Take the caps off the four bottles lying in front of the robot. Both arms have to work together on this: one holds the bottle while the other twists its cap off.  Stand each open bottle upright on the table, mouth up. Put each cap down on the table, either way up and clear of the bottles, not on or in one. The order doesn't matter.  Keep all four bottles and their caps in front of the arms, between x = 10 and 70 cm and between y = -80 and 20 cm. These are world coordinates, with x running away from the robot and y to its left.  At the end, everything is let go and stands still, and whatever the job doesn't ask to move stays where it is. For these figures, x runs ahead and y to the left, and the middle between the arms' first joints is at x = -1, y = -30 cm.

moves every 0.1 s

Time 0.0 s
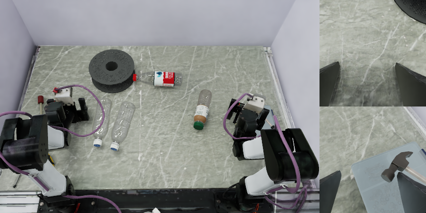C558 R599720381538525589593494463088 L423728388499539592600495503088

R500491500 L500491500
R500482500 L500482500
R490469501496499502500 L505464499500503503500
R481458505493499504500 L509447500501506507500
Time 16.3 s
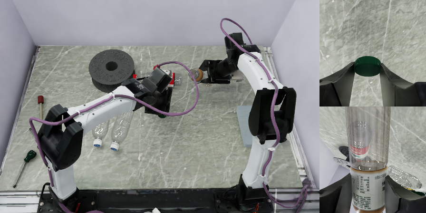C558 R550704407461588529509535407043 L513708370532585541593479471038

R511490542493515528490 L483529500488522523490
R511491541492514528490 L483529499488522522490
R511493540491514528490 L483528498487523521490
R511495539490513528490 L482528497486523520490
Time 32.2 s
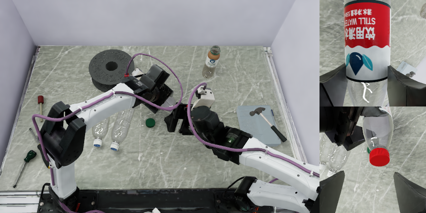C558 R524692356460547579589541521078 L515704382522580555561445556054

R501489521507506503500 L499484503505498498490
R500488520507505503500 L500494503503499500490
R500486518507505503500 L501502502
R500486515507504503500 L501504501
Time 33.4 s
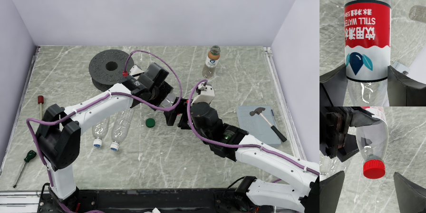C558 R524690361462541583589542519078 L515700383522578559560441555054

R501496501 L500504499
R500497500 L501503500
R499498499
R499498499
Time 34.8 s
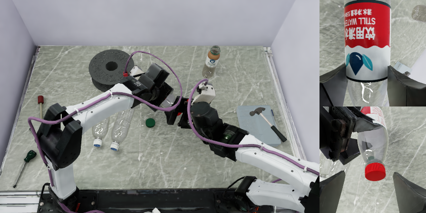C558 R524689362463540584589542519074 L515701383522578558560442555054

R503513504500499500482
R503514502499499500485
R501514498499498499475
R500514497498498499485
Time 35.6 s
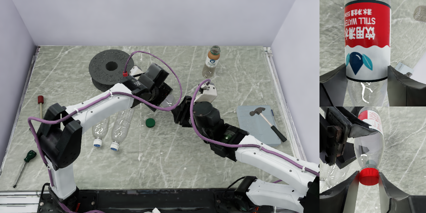C558 R525690364463538585588543519030 L514702383520579558562443555054

R499509496498498499486 L503497500
R500509496497498498486 L504497500
R501508495500496491490 L504497500500499497490
R501506494503493484490 L504496501500499497490
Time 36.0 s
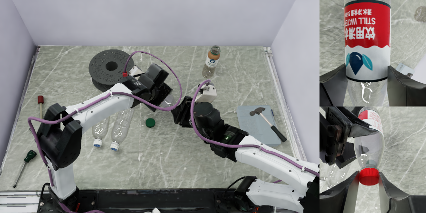C558 R525690364462537585588542521030 L513702383520579558562444555054

R502506495512484466490 L504496501500499497490
R503506496520478449490 L504497501
R503506496526472436490 L503496502
R504507498529470428490 L502496502
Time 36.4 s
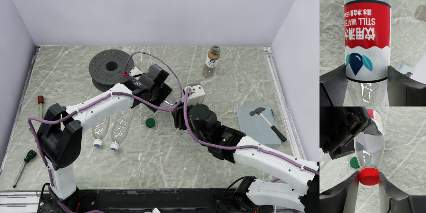C558 R525690363460536584590500543030 L514702382521579557561444556054

R505507499530470425490 L502496503
R507506501531470424490 L502496503
R508505500525476436490 L502496503
R510503500520482448490 L502496503
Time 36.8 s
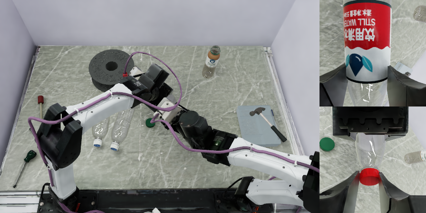C558 R523690362457538582555438557030 L515702383521579558560443556054

R512502499516488459490 L501497502
R512502497514490464490
R511502495513491467490 L497500500
R512500494513492469490 L497501499
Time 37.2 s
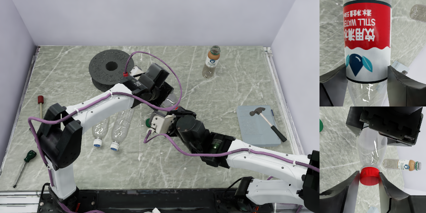C558 R524690361457539581524418552030 L516701383523578558558441556054

R513498494512493471490 L497501499
R514497493512494473490 L497501499
R513496494510496479490 L497501500
R513495493509496480490 L496502500
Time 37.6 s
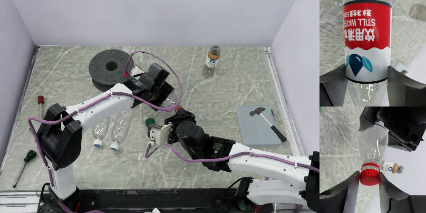C558 R525690359458541581499410544030 L516700383523578558558441555054

R512495493509496480490 L496502499
R511493494509497482490 L495504499
R510491497508499487490 L495506498499500503490
R509490500506502493490 L495506498
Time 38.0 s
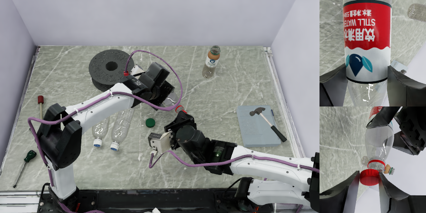C558 R526691357459543580482410539030 L516700383524577559559440555054

R508489502505504497490 L496505498
R508490502504504499490 L496505498
R507490501504504499490 L497504499
R507491501503504500490 L498503499
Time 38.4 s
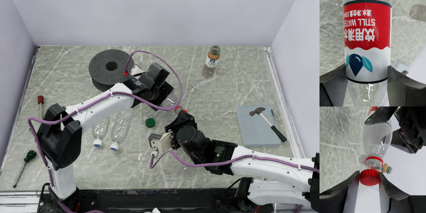C558 R526690357460543581480410538030 L515700383522578558559442555054

R506491501503504500490 L498503499
R504493501502503501490 L499503499
R502495501 L499503499
R500496501 L499503499
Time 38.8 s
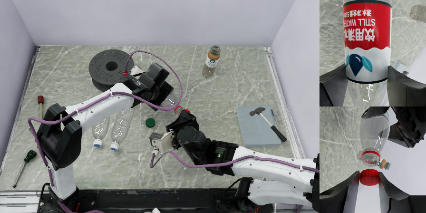C558 R528689357462541583481409537030 L515700383522578559560442555054

R499497501 L499503499
R498497500 L499503499
R498498500 L500502499
R498498500
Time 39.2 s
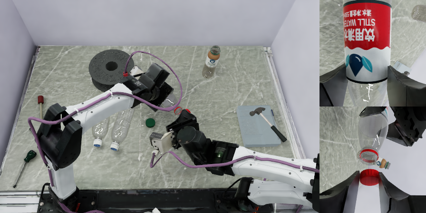C558 R528689357463541583481409536030 L515701383522578558560442556054

R498498500
R498498500
R498498500
R498498500
R498498500
R497499500499499498490 L496497500499499497490
R496501500497499496490 L492495500499497495490
R492507499494497491490 L481487499496493489490
R489515499490495485490 L472475499495489483490
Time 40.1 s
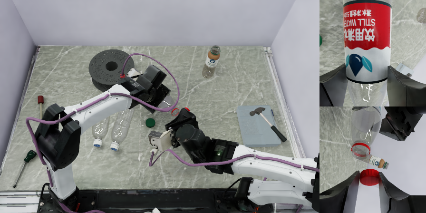C558 R527687357463543582479410537030 L511703382520580556557444559054

R491519498491495486490 L479471501497490483490
R491524496489494484490 L479467499496490481490
R491525495489493483490 L480470495494491481490
R490523496489493484490 L481478492493492482490
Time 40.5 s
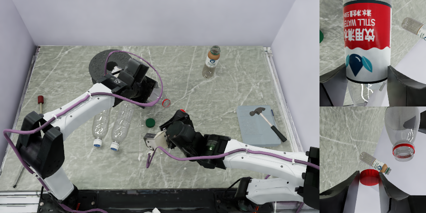C558 R523691357466554577467417544030 L501694383525578558541437566054

R488524496488492484490 L475474493492491482490
R489526495488491483490 L474471491491490481490
R490525495488491483490 L477474490491492483490
R490526495488490483490 L473476490490491482490
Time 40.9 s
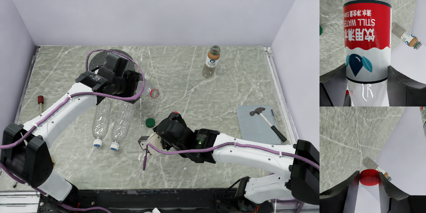C558 R519696357469565569454426549030 L491686383529576558524435573054

R490527494487490482490 L471479490488492482490
R491525495488490484490 L473484491488492483490
R491527495487490483490 L470487493488492482490
R492528495486489483490 L470488494488493481490
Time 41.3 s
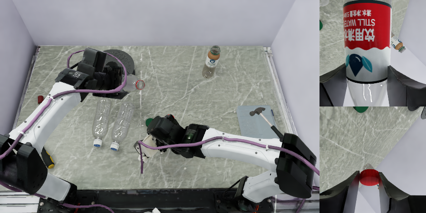C558 R515700356472574560442437551030 L479681384533576556506439579054

R492526494487489484490 L473490494489494482490
R492527495486489484490 L470493497488493482490
R494528495486489484490 L472496498488494481490
R495527495486490484490 L475497499489495481490
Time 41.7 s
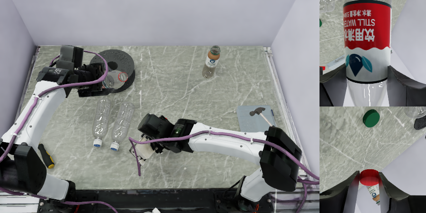C558 R509705355476583550430449550030 L466680385536576554490446584054

R496528495486489484490 L473501503489494481490
R496529494485488484490 L474507505488494480490
R497527495485489485490 L477511506488495481490
R497528495484489485490 L477517509487494480490
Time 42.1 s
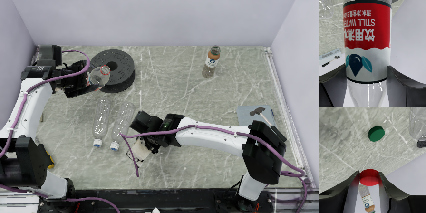C558 R505711355480590540421462548030 L454681388540575552474455585054

R497528494484488485490 L479519510487494480490
R498527493484489486490 L482518511488495480490
R499528492484488486490 L481520513487494480490
R499529491483487486490 L481521515488493480490
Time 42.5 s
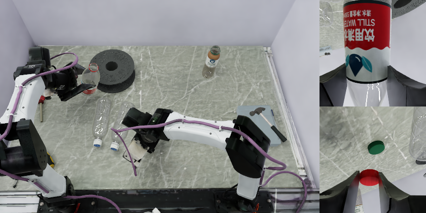C558 R500715355485595529414474543030 L445690392545576547461469587054

R500527491483488486490 L483517516489494481490
R500528491482487486490 L482515518490493480490
R501528491481487486490 L482512520492492480490
R505525491483489488490 L488505517494494483490
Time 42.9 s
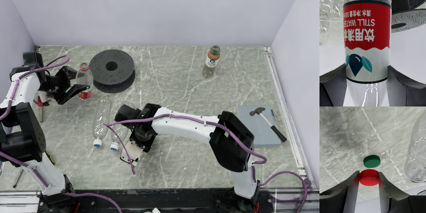C558 R496720355491598517408485536030 L437699396550576542450486586054

R507524490484490489490 L489504516495494484490
R510523489485491489490 L492501516496495485490
R509521490485492490490 L493501515496495485490
R510523491487494491490 L495503512497496487490
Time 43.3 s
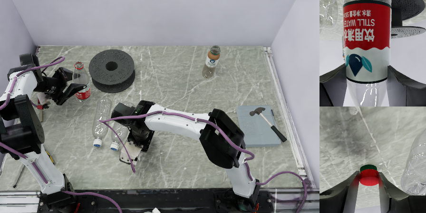C558 R494724354495599509405492530030 L433704399553575540445494583054

R513524491489495492490 L499502509498498489490
R514523491490497493490 L502500508500499491490
R513522492491497494490 L503500507501499491490
R514523492492498494490 L503500506501499491490
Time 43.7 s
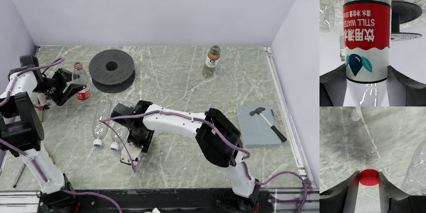C558 R493727353496600506404495527030 L432706401554574541443495582054

R514524493492499494490 L503502504500500491490
R514525493493499494490 L504507502499500491490
R514526493493499494490 L505509500498500491490
R515524493493499494490 L506506500498500492490
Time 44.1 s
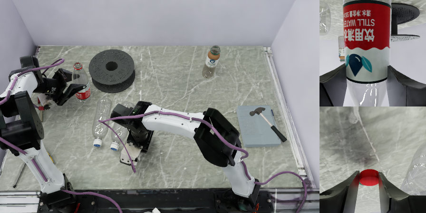C558 R493728354496600506404494527030 L431707401554573542443495582054

R516522493493499494490 L506502500498500492490
R516521492493499494490 L505501500498500492490
R517521492492499493490 L506501499498500492490
R517521492492499493490 L506501499498500492490
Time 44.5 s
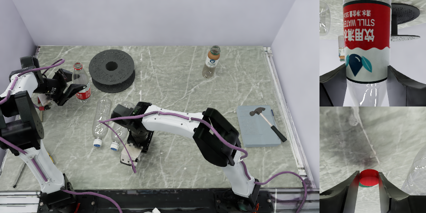C558 R493730353496600505404495527030 L432708402555572542443495582054

R516518493493500494490 L505501499498500492490
R513512493495500495490 L504501499498500494490
R507503495497500498490 L502501498498500496490
R502499497 L501501498
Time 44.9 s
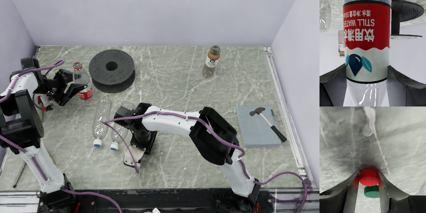C558 R496734352500600500404500527030 L433708402559569541443499582054

R501498498 L501501498
R501498499 L500501498
R500498500
R500498500
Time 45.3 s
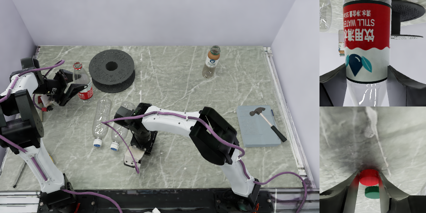C558 R497734352501600499404501527030 L433708402559569541443500582054

R500498500
R500498500
R500498500
R500498500
R500498500
R500498500
R500498500501500500526 L499500500500500501535
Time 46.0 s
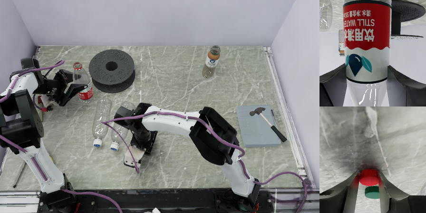C558 R497734352501600499404501527031 L433708402559569541443500582056

R500498500501500500526 L499500500500500501535
R499498500501500500522 L499500501501500501529
R497499501 L499499502
R497499502 L499499503
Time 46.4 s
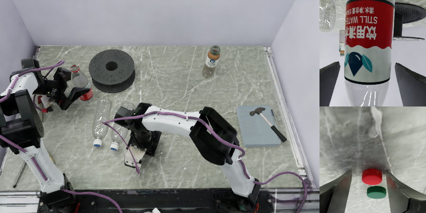C558 R498734351502600499404502527055 L433708401560570540443502582087

R497499502 L499499503
R497499502 L499499502
R498495502 L493495497
R498490502 L487492492
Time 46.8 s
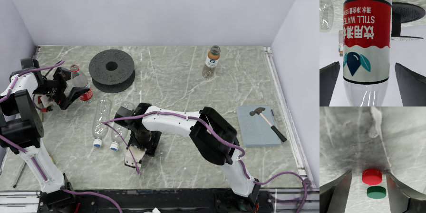C558 R498734351502600499404502527055 L432708401559570541443501582087

R498484502 L476486484
R498477502 L471481477
R497472503 L472475475501502501500
R491460507500499505500 L478466474503503508500
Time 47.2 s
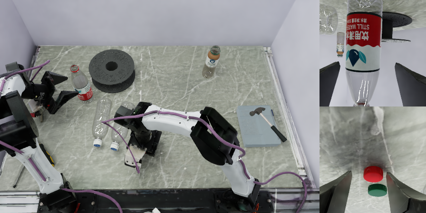C558 R498732351503600498404503527055 L421707396557571541440502580087

R486452510500498508500 L485460473505505516500
R479449514499497511515 L497454472507508522500
R477450516497497512515 L505451474508510525500
R474455518495496512523 L512454476509513525500
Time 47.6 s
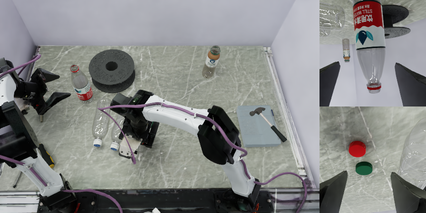C558 R491718356492600500404492525071 L419696388546578543445487582087

R472463518494496511513 L515459478508515524500
R471482517493495508509 L516464479508518522500
R473500515492495506500 L514466479508519522500
R478511512492495504500 L512468480508521521500
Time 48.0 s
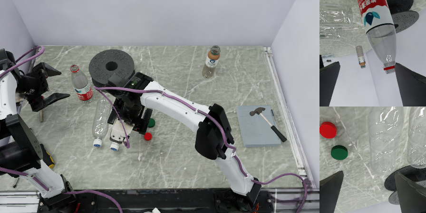C558 R481708363481598498404482523081 L422687384536583542462471588087

R481512510492495505500 L512468480508522520500
R485508507494496505500 L511470481509523519500
R487505505495497505500 L510472481509524518500
R491504502496497504500 L510474481509525517500
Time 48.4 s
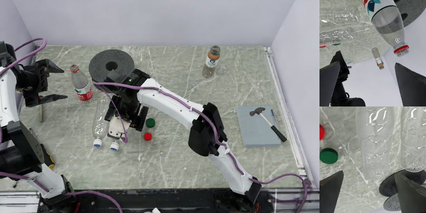C558 R478710365477597494405479522081 L425681380531586542485461591087

R493504501497498503500 L510474483510526517500
R495504501497498502500 L509476484510526517500
R496505502497499501500 L509478485510526516500
R496505502497499501500 L508478486510526516500
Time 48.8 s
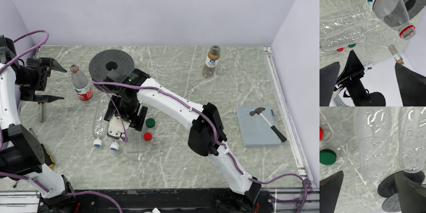C558 R477710365476597493405478521081 L426676377529586541511454588087

R496505503 L508479487510526516500
R498505502 L506483490508520512500
R499503500 L506486490508521512500
L505487491508522512500
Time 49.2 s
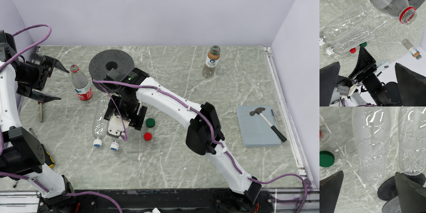C558 R477711366476597491405478521081 L427673375528587541532451581087

R499498499 L504487493507518511500
L504487494508519511500
L504489494508521512500
L504490495508523513500
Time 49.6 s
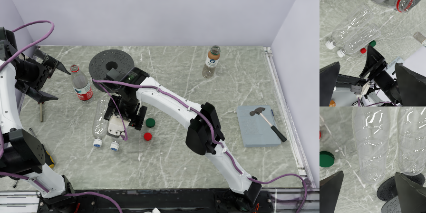C558 R476711366476597490405478521081 L428671373527587542550450571087

L504490496508523513500
L503492497507519511500
L502495497505515508500
L501496498503510506500
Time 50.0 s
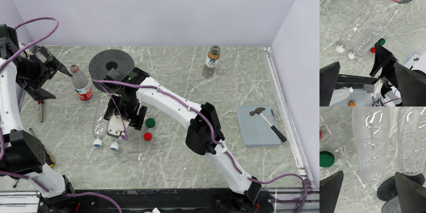C558 R476711366476597490405478521081 L429670372527587542564452559087

L501495500503507504500
L502495501502505503500
L502495501502504502500
L502495501502503502500
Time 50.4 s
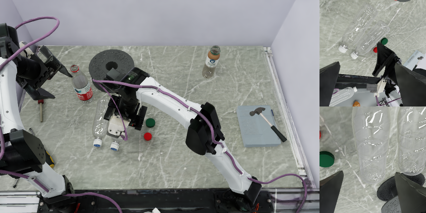C558 R476711366476597490405478521081 L429670372527587542567452557087

L502495501502503502500
L501497500
hold
hold
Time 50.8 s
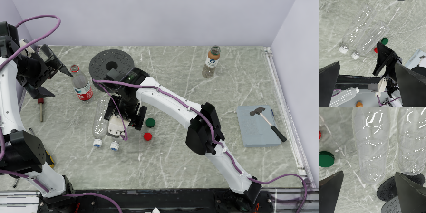C558 R476711366476597490405478521081 L429668373526587542569452554087

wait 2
R497507499
R494515498
R491530499
R490544500
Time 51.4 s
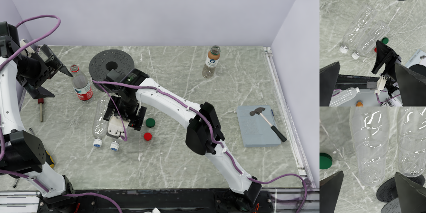C558 R476714366475596491405478521081 L429669373526587542569453554087

R491538499
R489535500
R488533500
R491530500
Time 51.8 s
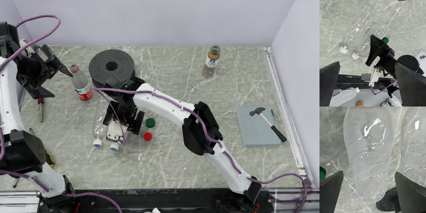C558 R473722367475596491405477520081 L429669373526587542569453554087

R494528499
R496521498
R498515497
R499512496500500499496
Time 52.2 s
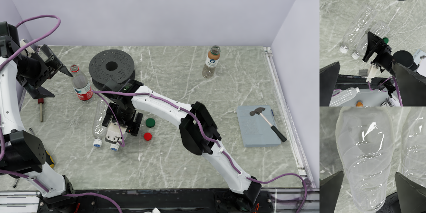C558 R472726367474596491405476520081 L429669373526587542569453554087

R500512496
R501512495500500498491
R501511496500500498494
R501509496500500498464
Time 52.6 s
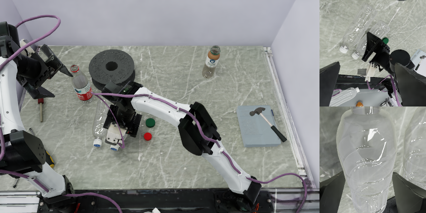C558 R472728366475596491405477520068 L429669373526587542569453554087

R500505499500501499467
R501503501500501500477
R502503501500501500488
R502502501500501500488
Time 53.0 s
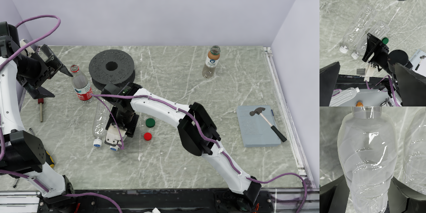C558 R472729366475596491405477520053 L429669373526587542569453554087

R502502501500501499488
R503493501 L501500500501502501500
R504484500 L502501501501505502500
R505476502498505504490 L505502503502511504500
R507469503497510508490 L507503506504517506500
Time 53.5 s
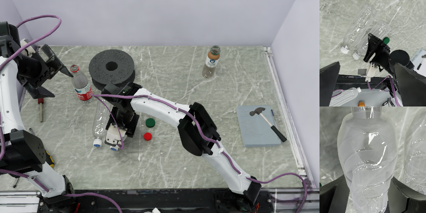C558 R472728366475596491405477522053 L430669373527587542572453551087

R506466506494515514490 L511503509505523508494
R507462508492519518490 L512503509506526509494
R505459514491521523490 L517502508507527510491
R500458517492521525490 L520502504507527510495
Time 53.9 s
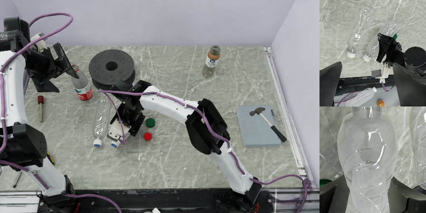C558 R477726367466593489412472540053 L434671376530587539585457532079

R496457517491520527490 L524501501507527510495
R492455516491519528490 L524500501508527510500
R492455516490518528490 L524500502509527510500
R492453516490517528490 L524501502509527510500
